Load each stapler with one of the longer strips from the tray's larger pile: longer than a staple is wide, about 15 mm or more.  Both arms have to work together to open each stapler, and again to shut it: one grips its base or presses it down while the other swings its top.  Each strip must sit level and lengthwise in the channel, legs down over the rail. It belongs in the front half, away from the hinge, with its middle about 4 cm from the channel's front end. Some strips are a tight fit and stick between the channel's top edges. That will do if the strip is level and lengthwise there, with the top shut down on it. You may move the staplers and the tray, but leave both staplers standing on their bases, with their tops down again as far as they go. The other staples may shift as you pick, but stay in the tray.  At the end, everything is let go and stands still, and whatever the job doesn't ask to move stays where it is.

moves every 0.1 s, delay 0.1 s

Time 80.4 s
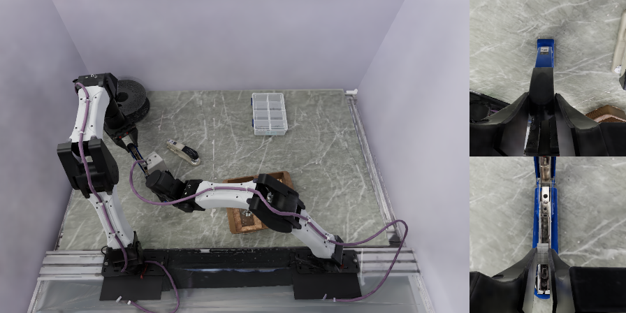C559 R436725358442555559571500570012 L418704383499600495571504570027

L500504500
L500504500
L500504500
L500504500
L500504500
R501501499 L499504500
R501502499 L500504500
R501503499 L500504500
R502503499 L500504500
R501502499 L500504500
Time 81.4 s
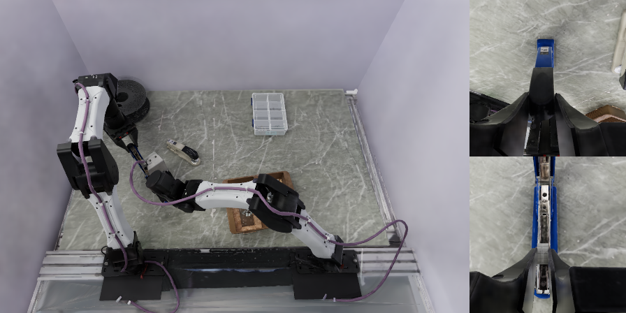C559 R436726358442556559571500570012 L418704383499600495571504570027

L500504500
R498498500 L500504500
R499498500 L499504500
R499497500 L499504500
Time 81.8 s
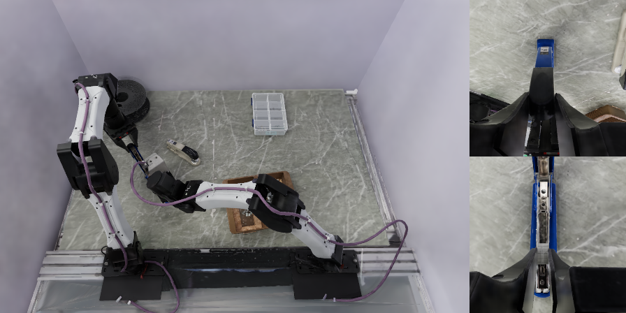C559 R436727358442556559571500570012 L418704383499600495571504570027

R499497500 L500504500
R499497500 L500504500
R499497500 L500504500
R499497500 L499504500
R499498500 L499504500
R499498499 L500504500
R499498500 L500504500
R500498500 L499504500
R500499500 L500504500
R500501500500500499490 L500504500
R500502499 L500504500
R500504499 L499504500
R500504499 L499504500
R500504499 L499504500
R500504500 L500504500
R500504499 L500504500
R500504499 L500504500
R500504499 L500504500
R500504499 L500504500
R500504500 L499504500
R500503499 L499504500
R500503499 L500504500
R500503499 L500504500
R500503499 L499504500
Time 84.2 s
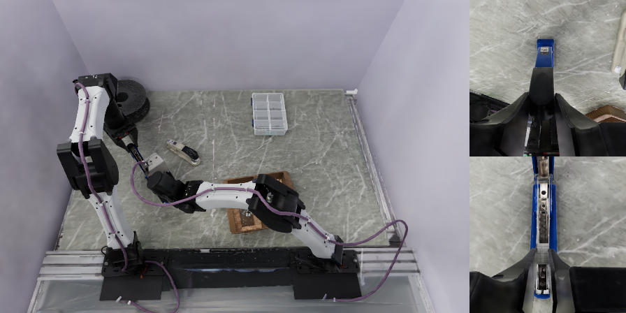C559 R436727358442556559572500570012 L418704383499600495571504570027

R500502499 L500504500
L499504500
L499504500
R500504499 L500504500
R501506499500500498490 L500504500
R501505499 L499504500
R501505499 L499504500
R501505500 L499504500
R501505500 L499504500
R501505500 L500504500
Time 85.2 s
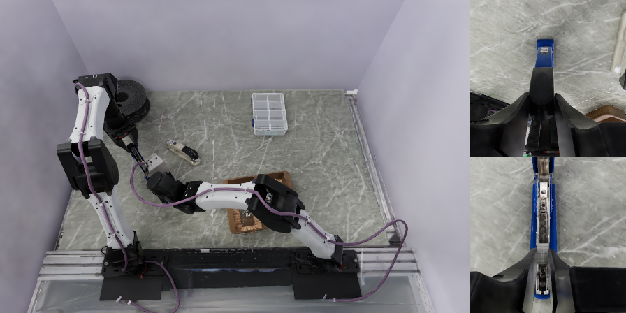C559 R436727358442556560572499570012 L418704383499600495571504570027

R501505500 L500504500
R501505500 L499504500
R501505499 L500504500
R501505499 L499504500
R501505499 L500504500
R501504499 L499504500
R501504499 L499504500
R501504500 L500504500
R501504499 L500504500
R500501500499500500540 L499504500
R500498500499500500540 L499504500
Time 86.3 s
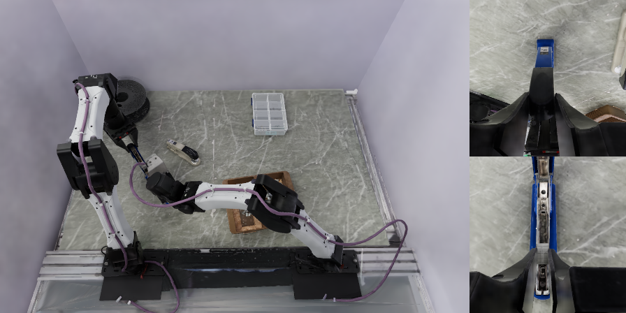C559 R436728358443556560572498570014 L418704383499600495571504570027

R501494499499500500540 L499504500
R499479499500500503524 L500504500
R502471493506500511520 L499504500
R507470487512500517512 L499504500
